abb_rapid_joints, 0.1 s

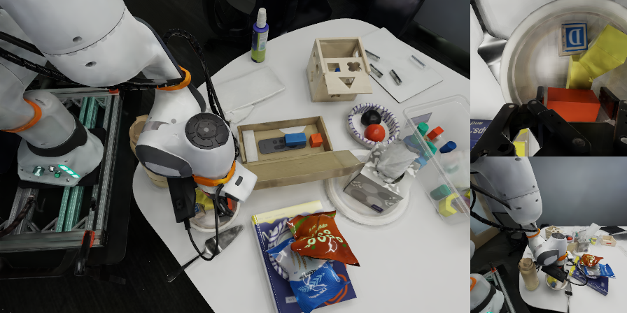R joints -22 15 0 -153 -6 170 -30, 383 -155 45, 1 -2 -100, -21 98 -2, 69. Camera 409 -407 804, 3 45 -89, 100 -6 0
MoveAbsJ [-22.4,15.4,0.1,-153.0,-5.7,169.9,-30.0], vmax, fine, tool0;
g_MoveTo 68.8;

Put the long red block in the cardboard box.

g_MoveTo 65.5;
